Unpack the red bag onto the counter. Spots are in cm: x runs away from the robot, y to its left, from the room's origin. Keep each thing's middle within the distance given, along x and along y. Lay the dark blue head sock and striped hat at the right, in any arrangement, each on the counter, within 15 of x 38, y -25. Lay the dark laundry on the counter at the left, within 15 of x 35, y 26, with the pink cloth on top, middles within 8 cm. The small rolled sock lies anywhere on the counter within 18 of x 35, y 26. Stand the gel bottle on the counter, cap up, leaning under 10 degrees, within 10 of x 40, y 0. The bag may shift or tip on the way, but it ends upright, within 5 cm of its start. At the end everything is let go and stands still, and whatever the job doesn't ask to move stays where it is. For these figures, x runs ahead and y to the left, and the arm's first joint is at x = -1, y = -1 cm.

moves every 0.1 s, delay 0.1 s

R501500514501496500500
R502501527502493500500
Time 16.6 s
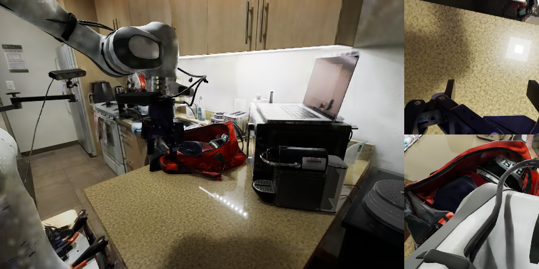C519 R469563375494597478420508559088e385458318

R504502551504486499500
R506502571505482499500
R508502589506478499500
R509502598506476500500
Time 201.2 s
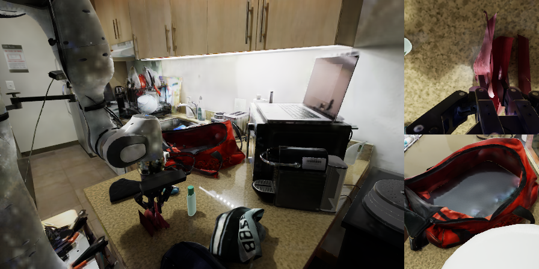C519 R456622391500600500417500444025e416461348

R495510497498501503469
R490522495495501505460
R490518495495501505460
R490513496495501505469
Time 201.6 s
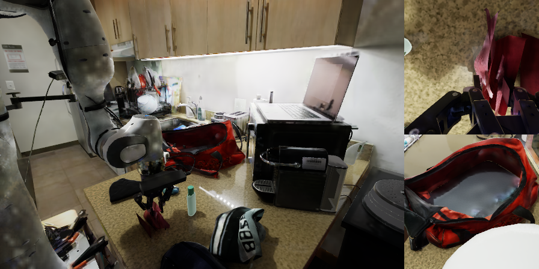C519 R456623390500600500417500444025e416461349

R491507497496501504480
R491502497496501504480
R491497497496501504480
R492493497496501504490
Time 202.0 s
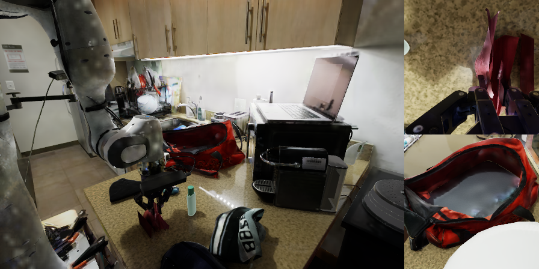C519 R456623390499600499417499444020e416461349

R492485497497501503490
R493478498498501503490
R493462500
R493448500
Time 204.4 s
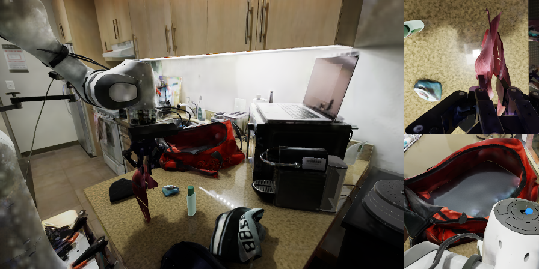C519 R450585393496600496416494446019e385457320

hold
hold
hold
hold
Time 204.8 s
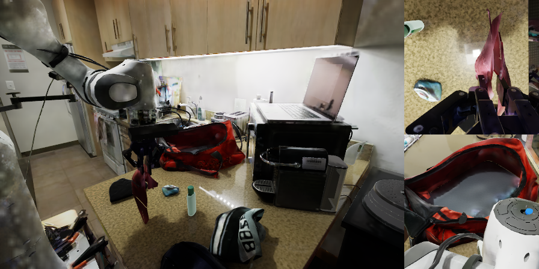C519 R450585393496600496416494446019e385457320

hold
hold
hold
hold
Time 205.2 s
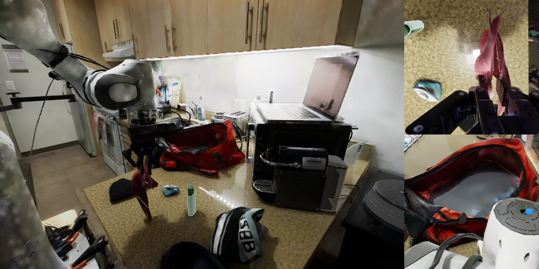C519 R450585393496600496416494446019e385457320

hold
hold
hold
hold
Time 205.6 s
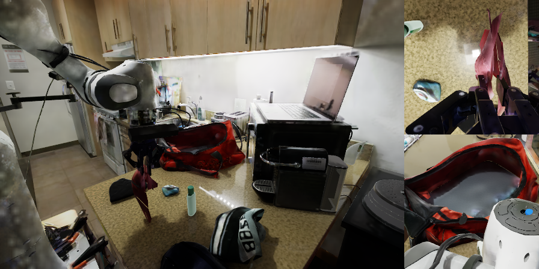C519 R450585393495600496416494446019e385457320

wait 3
R493498511
R484496522
R469493539501499499490
R457491553
R448489561500499498490
R446488564500499498490
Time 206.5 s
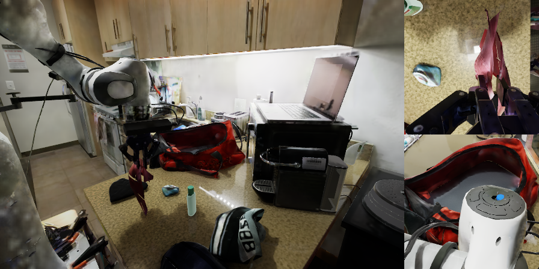C519 R443583404496600498416496446019e385457321

R446489564
R447489563500500499490
R448491562
R448492562500500500490
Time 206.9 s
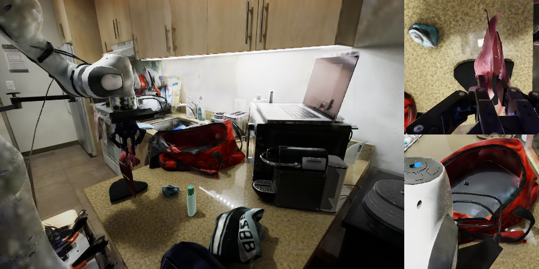C519 R427579423500600500416499445019e387457326

R456506553
R464519543
R479536527
R491548516
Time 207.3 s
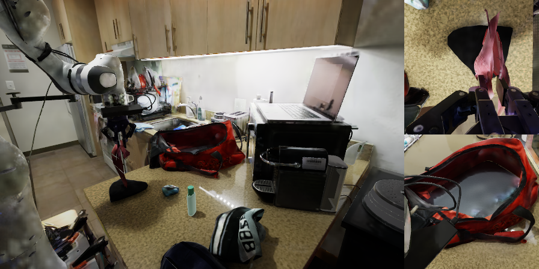C519 R413580438498600500416499446019e391457336

R498554507
R500556503
R500552500
R500548497
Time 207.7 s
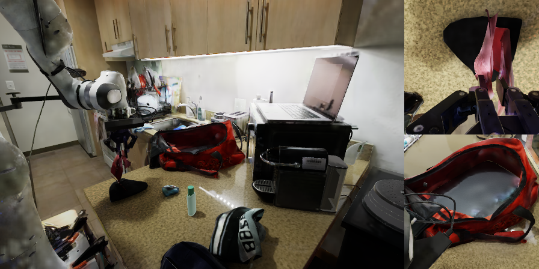C519 R412594442497600500416497446019e398458348

R500539496500499497490
R501531496501499497490
R501523496501499497490
R502519496501498497490
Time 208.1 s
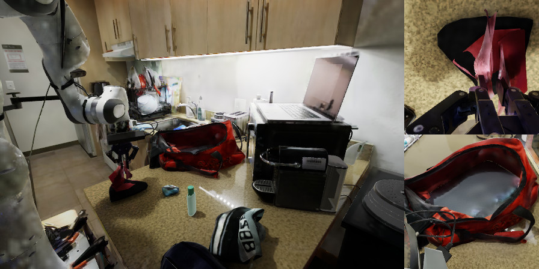C519 R411607442497600499415497447019e404461357

R502512495501498497540
R500512494500498498540
R500512493500498499540
R499511493500498499540
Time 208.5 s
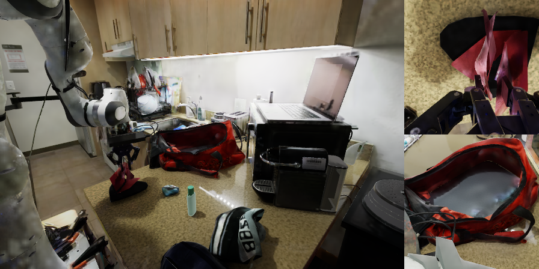C519 R412608442498600499415498447035e406462359

R500507495501498498540
R500503495501498498534
R500500495501499498521
R500499496500499498508
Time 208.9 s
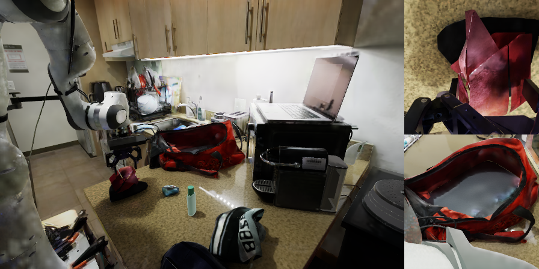C519 R412611442498600499416498446084e407463360

R500498497
R500497498
R500496499
R500496499
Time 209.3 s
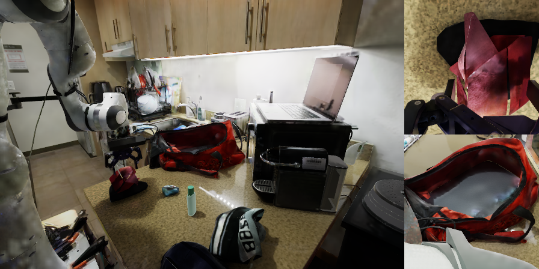C519 R412612441499600499416499445088e407463360

R500496499
R500496499
R501496499
R501497498
R501498498
R501499497
hold
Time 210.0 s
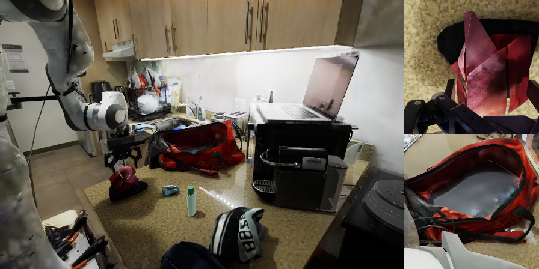C519 R412611441500600500416500445088e406463360

hold
hold
R500490500
R500479499
R501462498
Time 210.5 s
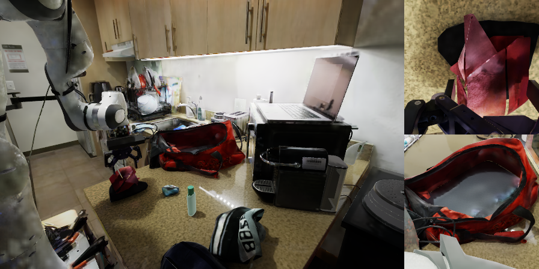C519 R412610441500600500416500445088e405462358

R501448497
R500436497
R499431497
R498436498
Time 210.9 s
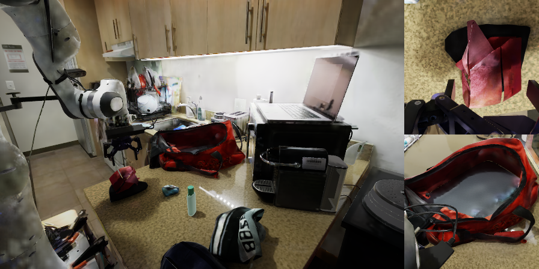C519 R414597439501600499415500447088e399459349

R496444499
R495460501501498503500
R494473503500498504500
R495486505500498504500
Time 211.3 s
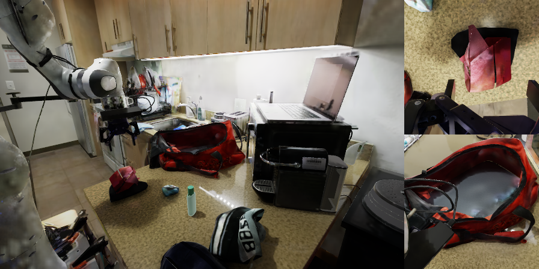C519 R415581438503600500415503447088e391456337

R495494506499498504500
R495497507499498505500
R495498507499498505500
R495498508500498505500
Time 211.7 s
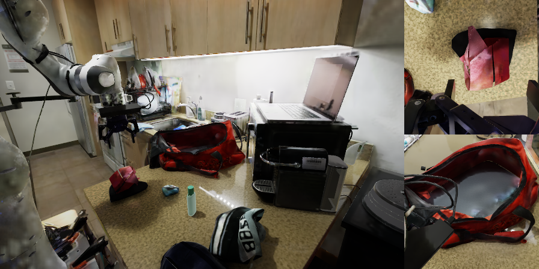C519 R415579437504600500415503447088e390456334

R495498508500498505500
R496498508500498504500
R499500506
R500502504
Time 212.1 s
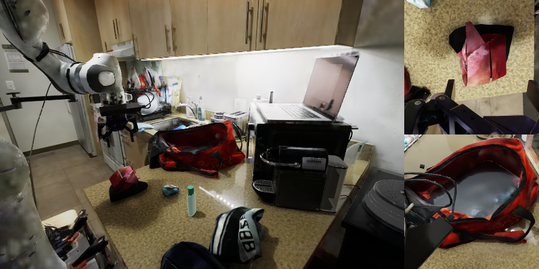C519 R413577438501600500416501446088e390456334

R501504503
R501505502
R500505502
R500503502
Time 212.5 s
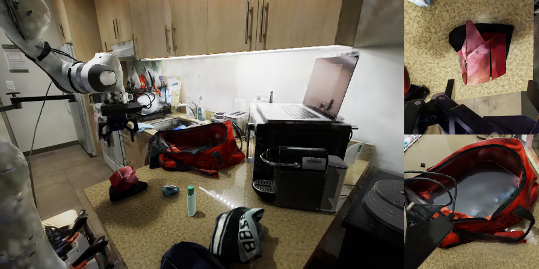C519 R414578438499600500416500445088e390456335

R500501502
hold
hold
hold
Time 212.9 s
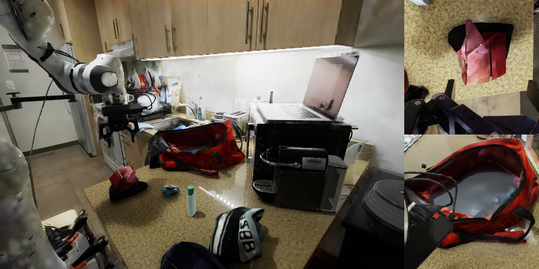C519 R414578439499600499416499445088e391456337

hold
hold
hold
hold
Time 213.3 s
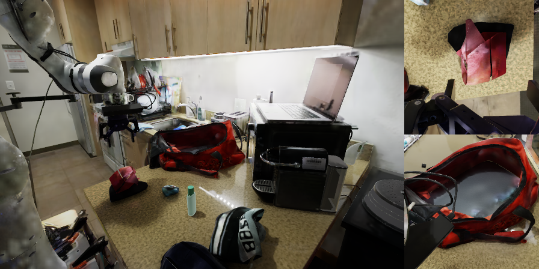C519 R414578439499600499416499445088e391456337

hold
hold
hold
hold
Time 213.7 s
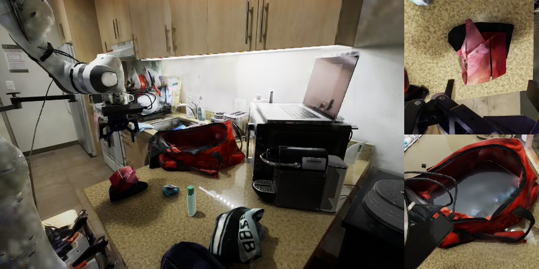C519 R414578439499600499416499445088e391456337

hold
hold
hold
hold
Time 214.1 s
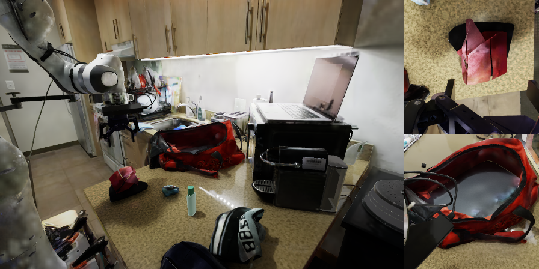C519 R414578439499600500416499445088e391456337

done
